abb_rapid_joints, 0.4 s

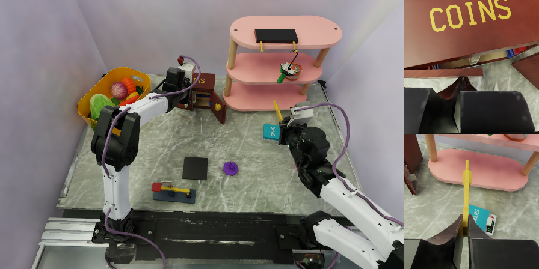R joints 20 54 28 16 14 -5, 330 -226 210, 98 12 -16, 14 -98 12, 6. L joints -21 118 87 -3 -3 -2, 535 122 115, 80 -24 -56, -28 -96 1, 0. Camera -144 44 846, 55 1 -83, 2 -100 1
T_ROB_R: MoveAbsJ [19.8,53.6,27.9,16.3,13.7,-5.0], vmax, fine, tool0;
T_ROB_R: g_MoveTo 5.7;
T_ROB_L: MoveAbsJ [-20.7,117.6,86.8,-3.4,-2.7,-1.9], vmax, fine, tool0;
T_ROB_L: g_MoveTo 0.0;

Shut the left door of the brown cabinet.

T_ROB_R: MoveAbsJ [13.7,48.9,26.1,10.6,5.4,-1.1], vmax, fine, tool0;
T_ROB_R: g_MoveTo 0.0;
T_ROB_L: MoveAbsJ [-20.7,119.3,88.8,-2.3,-3.1,-2.2], vmax, fine, tool0;
